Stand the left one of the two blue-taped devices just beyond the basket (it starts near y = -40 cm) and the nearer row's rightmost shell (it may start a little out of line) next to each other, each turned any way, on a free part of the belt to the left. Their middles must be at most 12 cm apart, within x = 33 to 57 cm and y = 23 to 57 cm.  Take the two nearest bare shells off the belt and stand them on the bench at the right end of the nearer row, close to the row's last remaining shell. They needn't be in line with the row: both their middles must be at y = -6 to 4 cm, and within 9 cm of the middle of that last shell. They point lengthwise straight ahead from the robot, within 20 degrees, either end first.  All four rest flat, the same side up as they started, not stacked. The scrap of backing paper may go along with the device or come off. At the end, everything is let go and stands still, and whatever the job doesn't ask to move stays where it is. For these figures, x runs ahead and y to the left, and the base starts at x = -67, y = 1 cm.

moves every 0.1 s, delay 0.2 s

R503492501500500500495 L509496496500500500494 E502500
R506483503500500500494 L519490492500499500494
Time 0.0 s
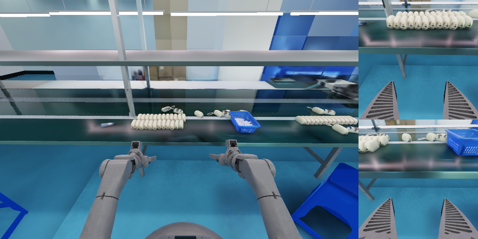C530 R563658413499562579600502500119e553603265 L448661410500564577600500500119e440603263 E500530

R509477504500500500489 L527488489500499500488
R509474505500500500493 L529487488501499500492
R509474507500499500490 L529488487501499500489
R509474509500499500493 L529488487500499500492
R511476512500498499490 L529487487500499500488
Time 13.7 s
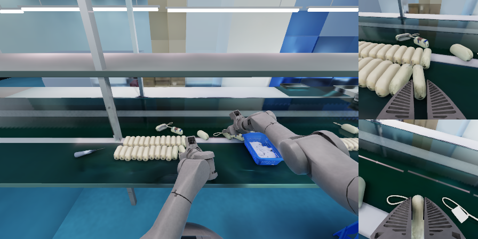C530 R576645456486567573594486531028e565566315 L503646403483560578598500522030e465600271 E500530

R500502499500500500506 L500501500500500500495
R500495498500500502500 L500493500500500500506
R500487498499500504500 L500485500
R500478498500501506500 L500476500
R499470499501501508500e516508494 L500471501
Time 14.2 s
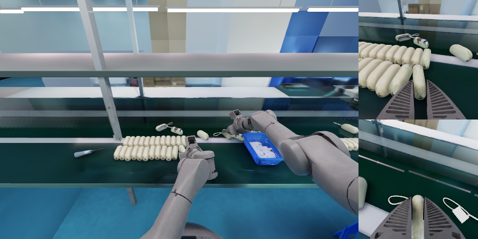C530 R575644456485567573594487532028e566567314 L503645403483560578598500521029e466599271 E500530

R500470497501500509500 L500467501
R502471497500500508500 L499467501
R502482499500500505500 L499480501
R502492501 L499493502
R501494502 L498499501
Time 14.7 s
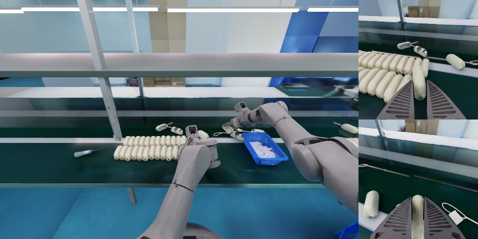C530 R574632454476565572595499532028e571568312 L503632403483559579598500521029e469598272 E500530

R500494503 L497500501
R500495503 L498500500
R500495502 L498500500
R499495502
R499498501
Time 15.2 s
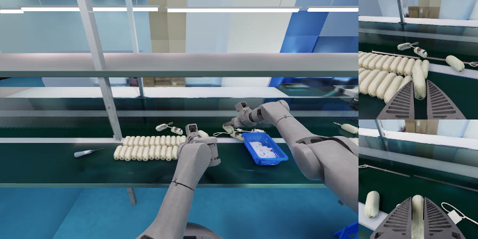C530 R575630454476564573595500532028e572568312 L503631403483560579598500521029e469598272 E500530

hold
hold
R492501493500501500500 L489500507
R484501487500502500500 L479500513
R478505481499502500500 L473499517
R475506480498503500500 L471499519
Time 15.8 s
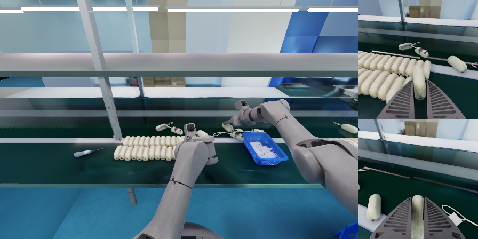C530 R572628453477563574595500530028e571572310 L499631405483560578598500522029e467598274 E500530

R474505479498503500500 L470499520
R473505479 L470498519500500501500
R474505479499502500500 L470498519
R475504480498503500500 L470498520
R474504480498502500500 L470500519
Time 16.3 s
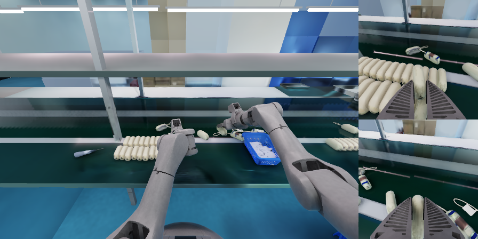C530 R561628445480564574597500526028e567582302 L485630414482560578597500522029e460598278 E500530

R475503480499502499500 L470501519500499500500
R477503480499503499500 L470501519
R477503480499503500500 L471500519
R477502480499503500500 L470500519
R477503480499503499500 L469501519
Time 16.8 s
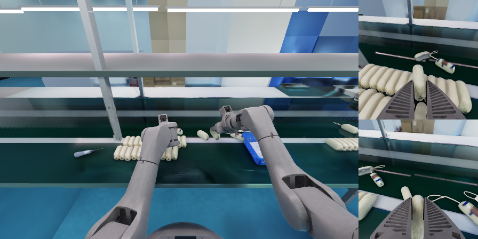C530 R547628434483565574598501521028e558589295 L468630424482560578597499523029e451596285 E500530

R477503481 L469501519
R475503480499502500500 L469501519
R475502480499503499500 L469500519
R474502480499503499500 L468500519
R474502480 L468499519
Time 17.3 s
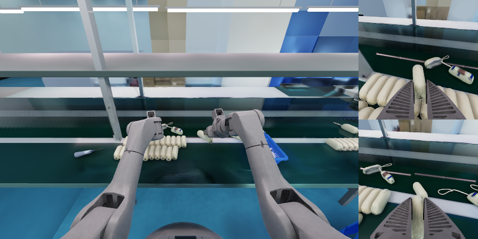C530 R536628425488566574599500516028e546593287 L452630433482560578597500523029e442592291 E500530

R475502480499502500500 L467499520
R476502480498503500500 L467498521501499501500
R474502479498503500500 L467498520
R472501478497502500500e515507498 L467498520
R467501478497501501500e527510503 L466498520
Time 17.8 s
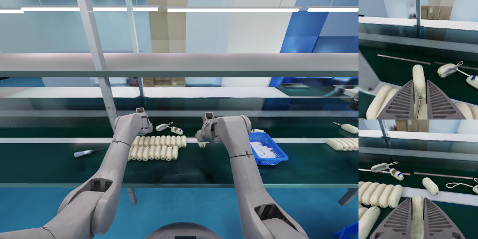C530 R526629417492566575599500511028e536594280 L439631442481560578597500523029e434587296 E500530

R478502476497503498500e522510500 L465498521500499500500
R476502474498503497500e506507492 L465498521
R479511480499503497500e501506488 L469504521
R486521492 L471511519
R494516498 L483508512
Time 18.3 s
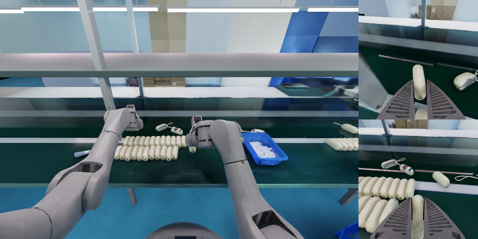C530 R511631407494568573600500508028e535596276 L422632452481561577597499524029e426577303 E500530

R498514501 L492511508
R500516505 L498517507
R502517505 L497519506
R502511504 L499513505
R501509503e510502503 L500510505
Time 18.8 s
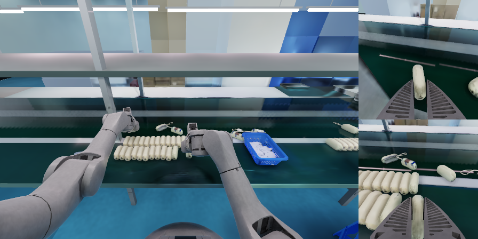C530 R509639408494568573600501507028e537598273 L417640456481561577597499525029e424572307 E500530

R501508503e510502503 L501509504
R503505504 L501508504
R500503504 L501506504
R499502503 L501505503
R500501503 L501504503
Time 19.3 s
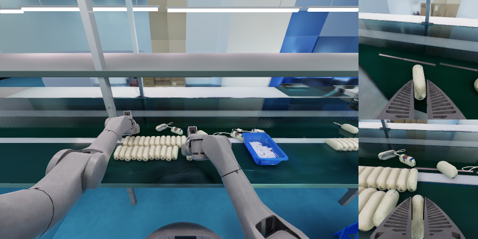C530 R509644409495568573600500507028e540599274 L416644458481561577597499525029e425569310 E500530

R499501503 L501504502
R499502503 L501504503
R500502503 L501504503
R501501502500500499517 L501502502501500501515
R501501501500500499517 L501500501501500501515
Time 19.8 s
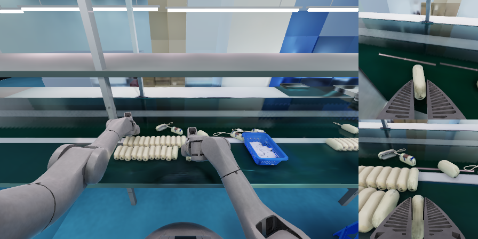C530 R509645410494568573600501507027e540599274 L416647458481561577597499525029e426566312 E500530

R501500501500500499511 L500501500500501501510
R502499501
R501498501
R501499501
hold
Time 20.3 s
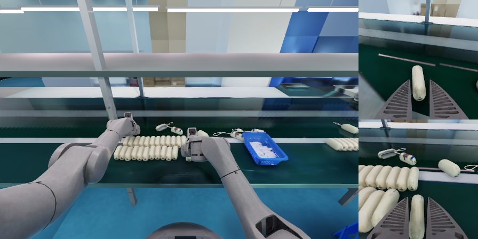C530 R509646409494568573600501507043e540599274 L417646459481560578597499525043e426566312 E500530

hold
hold
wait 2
R500490497 L501489497
R501480493 L502478494
R500473491 L502473490
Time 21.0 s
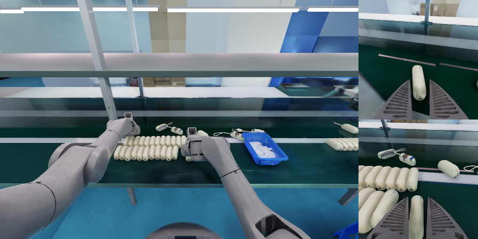C530 R509645409495568573600500507043e540598274 L417645458481560578597500524043e426567311 E500530

R499474489 L501472488
R505478495500497502500 L503474483
R511481502501494502500 L505477478
R520490513502492501506 L507487471500501500500
R523498519502491501505 L508495468500503500500
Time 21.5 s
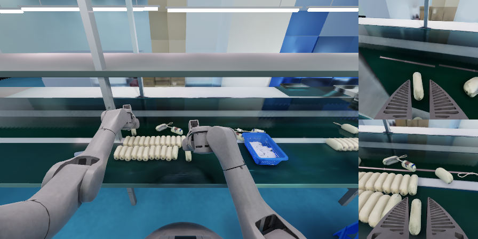C530 R511632407493568573600500510043e540597275 L418631453481560578597500524043e424576304 E500530

R529501523502491500506e560498521 L508501465500503499500
R529500524502491500500e563493520 L506501465500502499500
R532500525503492499505 L507502465500502499500
R530500524503492500500 L507502465500502500500
R528500523502491501505 L507502465500502500500
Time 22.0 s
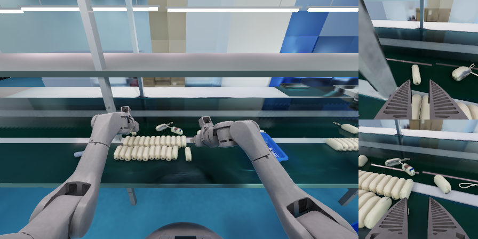C530 R520632415479566572596501527051e563596284 L424627438484559579598500519043e422588291 E500530

R531500525502492500500 L507502465500502499500
R531499526503492500505 L506501465500502499500
R529498525503492500500 L507501465500503500500
R528497524503493500505 L507501467
R524496521503494501500 L504501472500501500500
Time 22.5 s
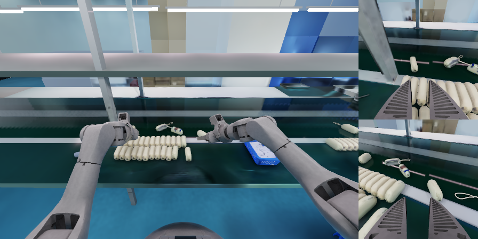C530 R532635425465564569590502544057e582589289 L429626421488558581599500514043e421596277 E500530

R519495517503495501500 L504501478501501499500e490504479
R511496511502497500500 L501501487e488500486
R508496509502497500500 L497499490
R507497509501497500500 L502497490500501500500
R509497509501498500500 L503499489
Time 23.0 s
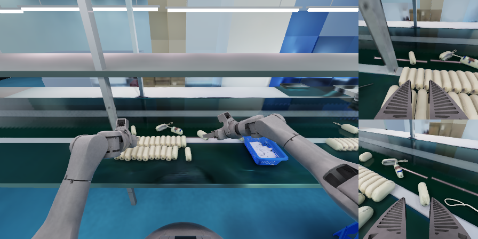C530 R540635432458561567585501553060e588582294 L431627410490558581599501512043e418598267 E500530

R506496508502498501500 L500499491
R504497506501498501500 L499499492e489498492
R504498505501498500500 L499499493501500499500e487496492
R504497506 L497498495
R503498505501498501500 L502499495
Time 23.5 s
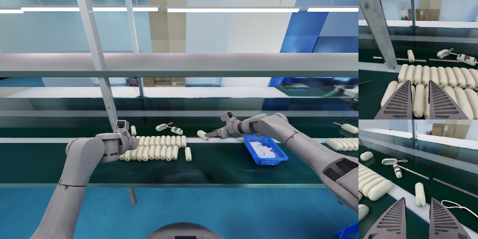C530 R544635435456561566583500556060e589580296 L432626406491558581599501511043e416598264 E500530

R503498505 L503498495
R502497504 L503498497500501499500e491496497
R499497502 L501499498e491496499
R498498501 L497499500
R498498501
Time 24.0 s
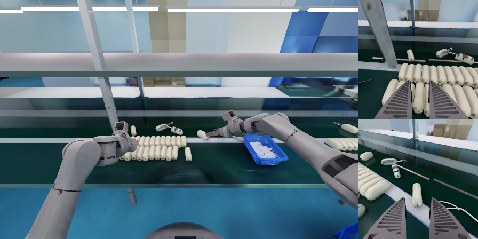C530 R545635436454561565582500557060e589579297 L433626404492558581600500509043e414598261 E500530

R498498501
hold
hold
hold
hold
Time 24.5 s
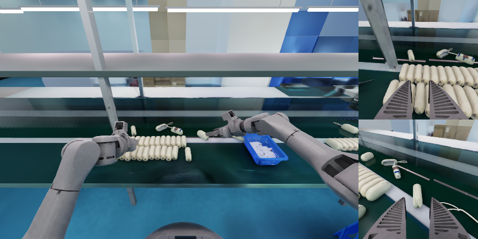C530 R545635437454560565582500557060e588579298 L433626404493557582600500509043e413597261 E500530

R496508505
R492517510500502500500
R489520513
R488521515
R489516514
R490511512
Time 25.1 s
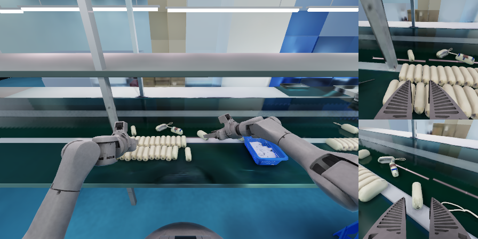C530 R542642440455560566583500556060e583579300 L433626404493557582600500509043e413597261 E500530

R494506508
R496503505
R498501503501500500495
R499500501500500500495
R500501500500501500492
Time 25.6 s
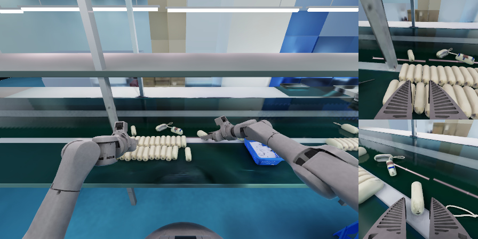C530 R539647445455560566583500556059e575578305 L433626404493557582600500509043e413597261 E500530

R501501500500501500492
R501503498499500500492
R502503498499500500492
R502502499500501500492
R501500500500500500492
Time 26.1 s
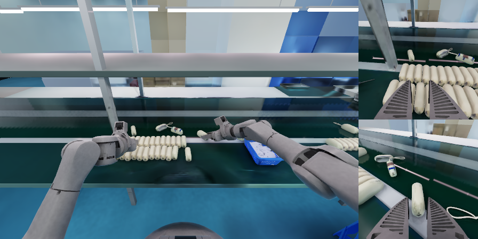C530 R539647445455560566583500556043e575578305 L433626404493557582600500509043e413597261 E500530

R500501499499500500492
R500499501500500500492
R499499501500500500492
R499499501500500500492
R499499501500500500495
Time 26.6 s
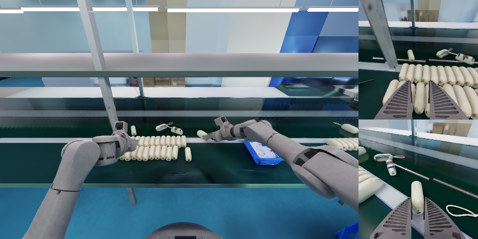C530 R539647444455560566583500556029e575578305 L433626404493557582600500509043e413597261 E500530

R500500500500500500495
R500493500500500500506
R500485500
R501477499
R501473499
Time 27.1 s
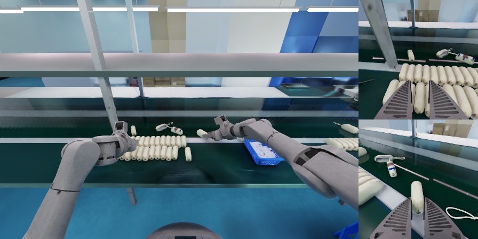C530 R539645445455560566583499556029e576577305 L433626404493557582600500509043e413597261 E500530

R501472499
R501471499
R502481500
R502493500
hold
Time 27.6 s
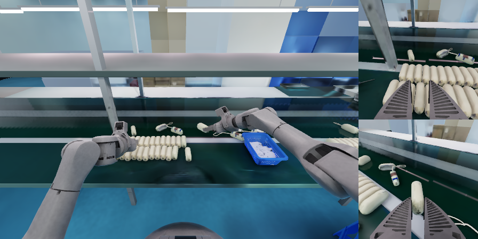C530 R539632444455560566583500556029e581576304 L433626404493557582600500509043e413597261 E500530

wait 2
R493499491500503501500
R487499481500506500500
R481506470499507500500
R480508467498507500500
R478509465498507500500
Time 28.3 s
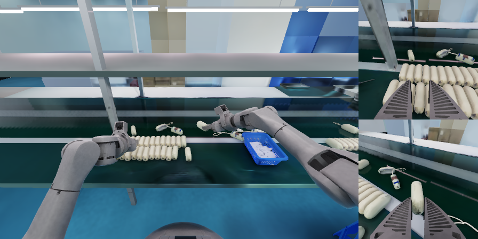C530 R536628441460559570587499550029e582580300 L433626404493557582600500509043e413597261 E500530

R477507466499507500500
R475508466499507501500
R475507466498507501500
R475506466498507501500
R475505467499507501500
